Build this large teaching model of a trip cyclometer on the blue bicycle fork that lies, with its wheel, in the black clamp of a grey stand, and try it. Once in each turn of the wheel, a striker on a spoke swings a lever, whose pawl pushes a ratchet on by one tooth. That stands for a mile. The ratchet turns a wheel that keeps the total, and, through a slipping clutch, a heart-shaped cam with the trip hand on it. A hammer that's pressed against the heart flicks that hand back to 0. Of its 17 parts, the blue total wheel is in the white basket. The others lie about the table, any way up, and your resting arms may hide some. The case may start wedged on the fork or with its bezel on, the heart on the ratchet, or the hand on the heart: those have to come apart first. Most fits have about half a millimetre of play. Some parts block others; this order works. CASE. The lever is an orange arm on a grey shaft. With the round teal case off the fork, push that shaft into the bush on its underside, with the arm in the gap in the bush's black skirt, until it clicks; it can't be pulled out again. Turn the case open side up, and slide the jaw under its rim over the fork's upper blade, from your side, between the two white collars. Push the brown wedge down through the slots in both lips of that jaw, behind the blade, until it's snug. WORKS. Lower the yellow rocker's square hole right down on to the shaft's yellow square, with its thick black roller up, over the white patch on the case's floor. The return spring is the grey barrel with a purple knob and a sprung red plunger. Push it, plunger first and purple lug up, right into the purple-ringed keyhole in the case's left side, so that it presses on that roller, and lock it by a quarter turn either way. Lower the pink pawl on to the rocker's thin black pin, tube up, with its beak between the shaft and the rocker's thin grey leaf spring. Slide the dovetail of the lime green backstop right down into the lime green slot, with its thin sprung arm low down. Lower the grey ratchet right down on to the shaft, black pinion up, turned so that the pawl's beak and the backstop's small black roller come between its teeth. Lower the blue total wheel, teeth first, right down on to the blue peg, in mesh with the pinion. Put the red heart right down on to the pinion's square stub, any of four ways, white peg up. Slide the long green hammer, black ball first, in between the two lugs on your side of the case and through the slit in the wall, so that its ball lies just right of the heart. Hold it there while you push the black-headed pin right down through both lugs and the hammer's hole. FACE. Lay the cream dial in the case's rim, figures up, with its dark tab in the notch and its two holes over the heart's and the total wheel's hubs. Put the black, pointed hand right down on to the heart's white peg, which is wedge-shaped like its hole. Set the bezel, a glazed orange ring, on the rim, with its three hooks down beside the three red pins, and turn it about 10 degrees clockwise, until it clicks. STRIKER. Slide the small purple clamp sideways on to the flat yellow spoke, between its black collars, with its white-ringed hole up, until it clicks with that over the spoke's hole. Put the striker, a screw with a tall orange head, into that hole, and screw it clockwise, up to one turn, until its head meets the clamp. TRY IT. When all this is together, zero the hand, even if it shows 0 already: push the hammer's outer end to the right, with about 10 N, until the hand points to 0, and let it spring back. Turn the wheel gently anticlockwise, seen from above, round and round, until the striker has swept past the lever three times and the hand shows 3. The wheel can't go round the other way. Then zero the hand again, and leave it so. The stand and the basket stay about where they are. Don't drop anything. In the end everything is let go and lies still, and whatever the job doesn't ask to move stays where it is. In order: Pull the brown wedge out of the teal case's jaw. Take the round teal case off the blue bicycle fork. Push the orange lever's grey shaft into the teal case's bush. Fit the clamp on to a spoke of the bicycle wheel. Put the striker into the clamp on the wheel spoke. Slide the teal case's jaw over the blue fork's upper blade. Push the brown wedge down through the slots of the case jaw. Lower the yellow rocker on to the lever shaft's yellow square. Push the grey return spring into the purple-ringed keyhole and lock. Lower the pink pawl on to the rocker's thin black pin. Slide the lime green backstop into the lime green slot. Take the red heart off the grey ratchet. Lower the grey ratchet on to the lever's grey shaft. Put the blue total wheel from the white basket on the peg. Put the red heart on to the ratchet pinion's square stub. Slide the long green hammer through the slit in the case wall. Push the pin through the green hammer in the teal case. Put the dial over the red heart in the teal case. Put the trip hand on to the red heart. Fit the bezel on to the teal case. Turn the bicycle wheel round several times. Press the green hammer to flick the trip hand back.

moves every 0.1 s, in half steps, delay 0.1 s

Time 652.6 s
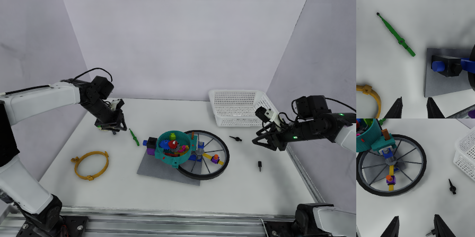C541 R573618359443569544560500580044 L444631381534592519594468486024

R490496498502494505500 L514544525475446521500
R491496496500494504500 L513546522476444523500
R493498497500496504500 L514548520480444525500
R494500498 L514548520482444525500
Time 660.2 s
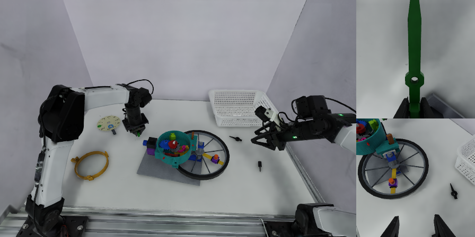C541 R572617359440567543558500582044 L454651395499599510586495551009

L523358438500512500492
L545352425505518498492
L542382433506516496492
L545404431505516498492
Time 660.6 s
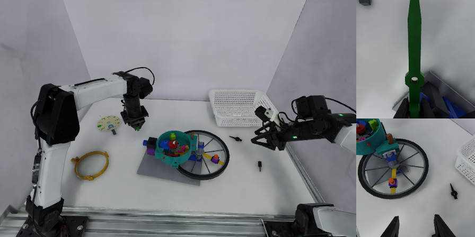C541 R572617359440567543558500582044 L457637389499600510589496546009

L539422438505514498492
L542426439508512497492
L553422432510514495492
L560416431514516492492
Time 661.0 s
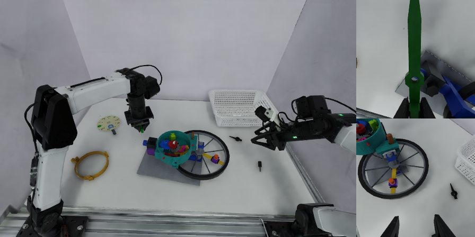C541 R572617359440567543558500582044 L464631380499600508593497537009

L556418436514514492492
L553422434514514492492
L548426430514514492492
L547428426514514492492
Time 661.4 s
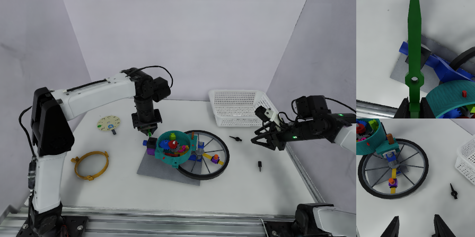C541 R572617359440567543558500582044 L474626370502599510596495526009

L531434446514510492492
L526436443514510492492
L523436440514510492492
L528434425514514490492
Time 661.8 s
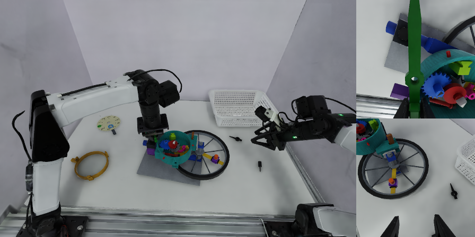C541 R572617359440567543558500582044 L481622360505599512598493517009

L524442432512512492492
L519446428510512491492
L510452429508510495492
L511452419508514495492
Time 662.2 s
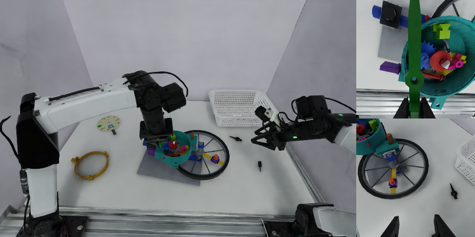C541 R572617359440567543558500582044 L486617350510598514599489507009

L509454431508512495492
L504454427509512493492
L498454426509512493492
L497454418509514493492
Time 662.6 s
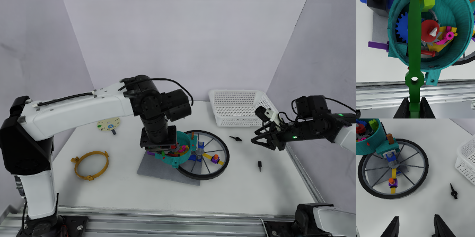C541 R572617359440567543558500581044 L490614338513598515599488497009

L500454432507512492492
L492458431507512492492
L486462430505512491492
L484464423507514492492
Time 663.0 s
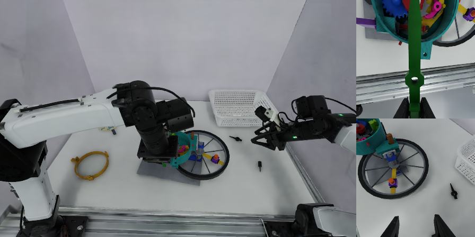C541 R572617359440567543558500581044 L491612326516598515598486487009

L489468410505518491492
L493476410505518491492
L494486419507514494492
L499510434505512498492
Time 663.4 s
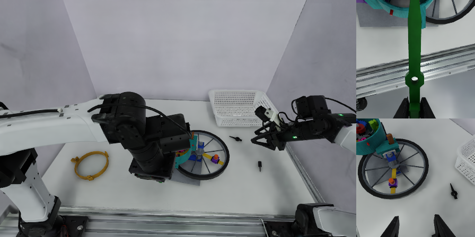C541 R572617359440567543558500581044 L490611313518598513596486475009

L505528446506508500492
L508536460506506500492
L508544478506502500492
L511546489506498502492
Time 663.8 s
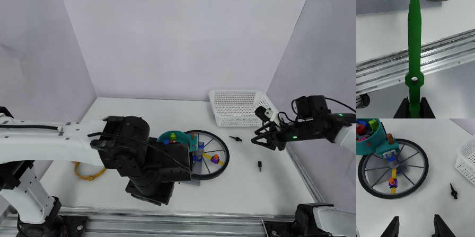C541 R572617359440567543558500581044 L489618304513598512594491468009

L511548500506496502492
L512540502506496502492
L512536502506496502492
L512522502504496500492
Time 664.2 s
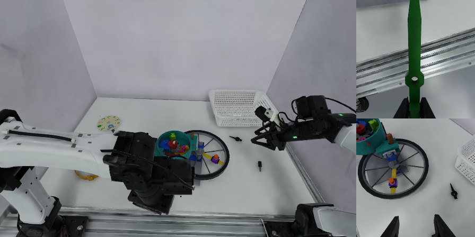C541 R572617359440567543558500581044 L488626303509599512594496467009

L512516507504496500492
L511510511505496498492
L510510514504496500492
L506512517506496500492
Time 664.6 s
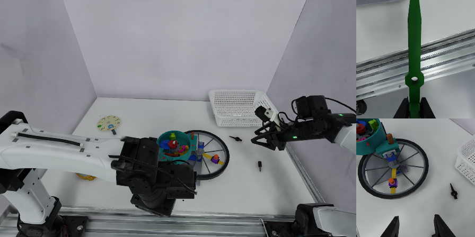C541 R572617359440567543558500581044 L489629303508599512594497467009

L508510518506496500492
L507512522506496502492
L507508522506496500492
L506504519
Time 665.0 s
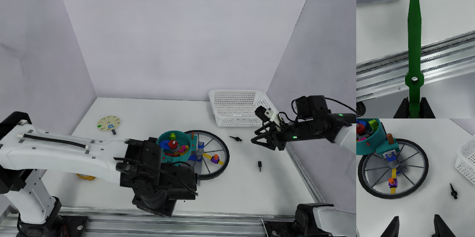C541 R572617359440567543558500581044 L489632304506599513595498468009

L505498515
L507494511
L507494511
L505494510
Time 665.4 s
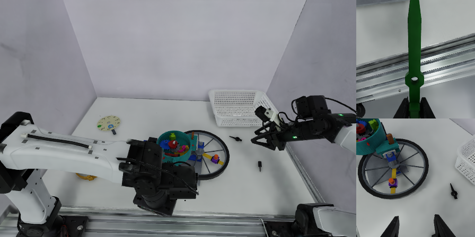C541 R572617359440567543558500581044 L489633305506599513595499469009

L505494508
L504494506
L506494502
L504494500
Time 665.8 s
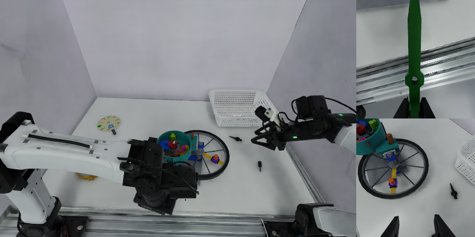C541 R572617359440567543558500581044 L489633306505599516595500469009

L505494498
L504494500
L503496499
hold
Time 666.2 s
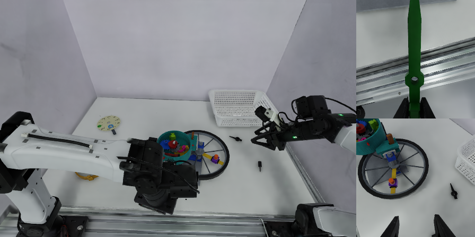C541 R572617359440567543558500581044 L490632306506599516595499469009

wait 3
L498502499
L497502501
hold
L500502506
L501502509
L502502511
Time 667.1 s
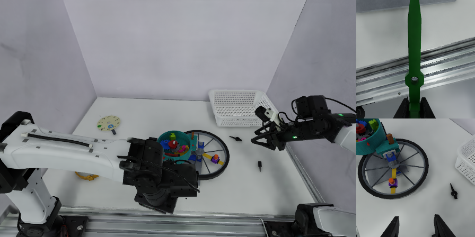C541 R572617359440567543558500581044 L490632307507599516595499469009

L504502512
L506500513
L507498511
L507500515
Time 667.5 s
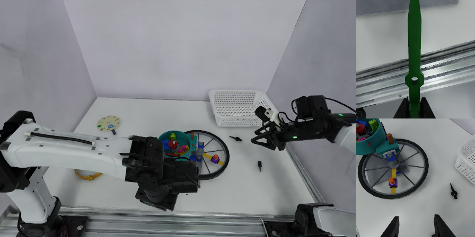C541 R572617359440567543558500581044 L490632309506599516595499469009

L509500516
L508500512
L508500512
L508500512
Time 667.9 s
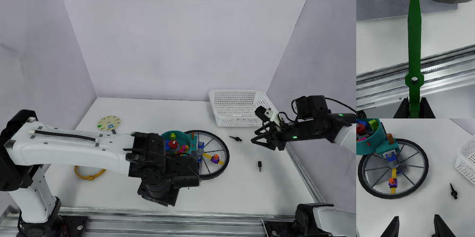C541 R572617359440567543558500581044 L491632311506599516595499469009

L507500511
L508500512
L508500514
L509500510
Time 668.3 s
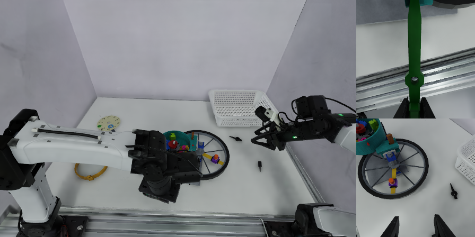C541 R572617359440567543558500581044 L491632313506599516595499469009

L506500507
L504500500
L503500499
L503500497
